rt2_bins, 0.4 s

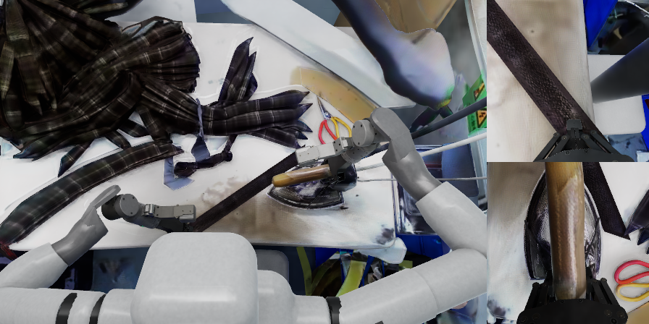R 366 -274 142, -6 20 -98, 98 20 -2, 38. L 218 118 14, -10 -60 -80, -99 -2 13, 0. Camera 55 -45 1156, 32 1 -95, 1 -100 0

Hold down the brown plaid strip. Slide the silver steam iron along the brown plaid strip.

0 166 134 132 121 126 146 255 128 128 128 128 128 128 255
